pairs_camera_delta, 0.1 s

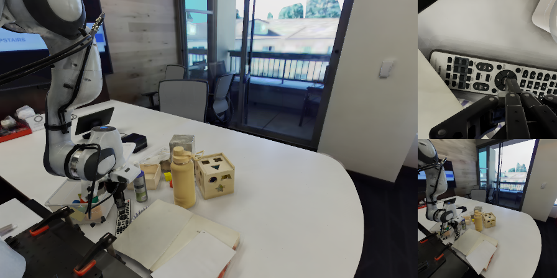R -328 273 825, -2 90 44, -46 -40 79, 0. Camera 653, -1 -90 -43

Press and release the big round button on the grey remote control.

position x=+0 y=+9 z=+6 rotation rx=+0.0 ry=+0.2 rz=+0.0
